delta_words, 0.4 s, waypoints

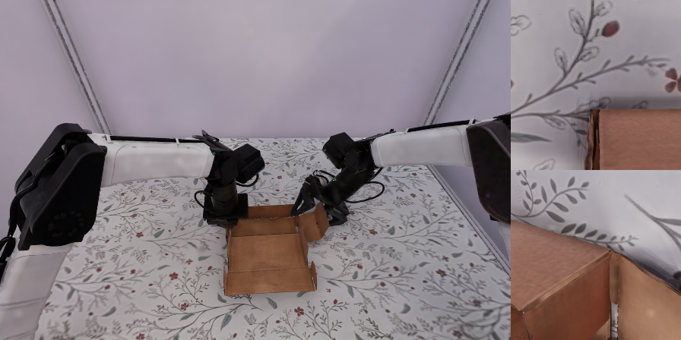R 121 532 441, -61 78 -11, 79 62 1, 80. L -75 545 436, -1 99 16, 100 0 4, 8. Camera 578, -1 64 77, 100 2 0

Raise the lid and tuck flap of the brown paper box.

R left 29 up 15 near 3 tipaway 1 tipright 19 open 1 L right 0 close 4
